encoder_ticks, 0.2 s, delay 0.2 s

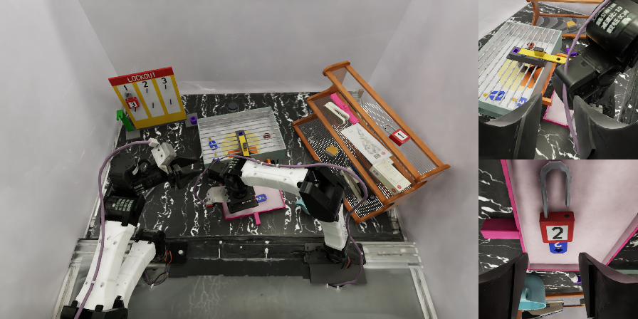R joints 63 112 87 -64 3 -43, 184 -16 65, 4 -3 -100, 96 29 3, 59. L joints -7 33 40 -15 53 6, 190 147 292, 50 -86 -9, -87 -50 0, 36. Camera -192 2 962, 51 2 -86, 1 -100 -2
2763,3328,3033,1315,2081,1556,59,1973,2429,2506,1876,2654,2119,36

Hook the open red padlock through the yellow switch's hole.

2758,3338,3040,1293,2068,1537,60,1973,2429,2506,1877,2658,2119,36
